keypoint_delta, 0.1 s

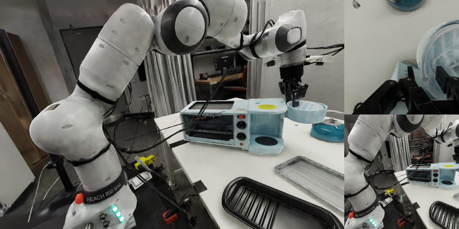R 488 234 591, 12 99 -2, -11 -1 -99, 37. Camera 426, -5 32 95, 99 16 0

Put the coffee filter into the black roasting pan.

R503490500500500504497500495
